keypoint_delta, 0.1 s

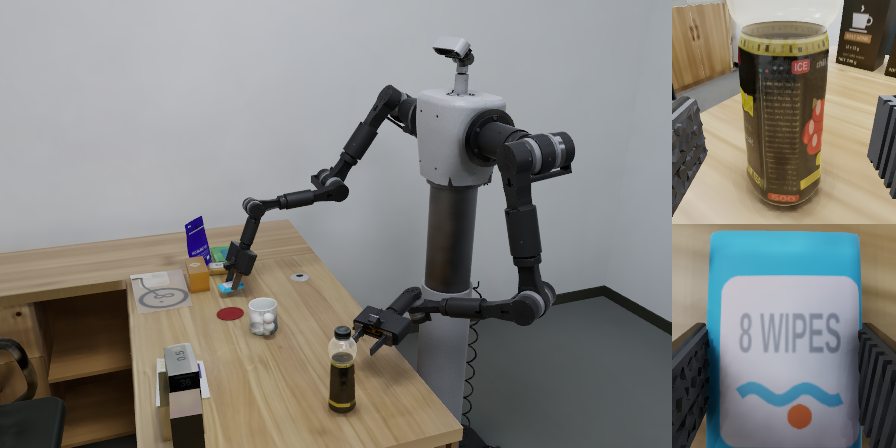R -375 941 1947, -34 92 -22, -55 0 84, 45. L 71 851 1384, -56 14 -82, -82 -1 57, 59. Camera 983, 0 34 94, 100 0 0

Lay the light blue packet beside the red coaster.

R504494474489499508504500491 L500500500504500497496500502
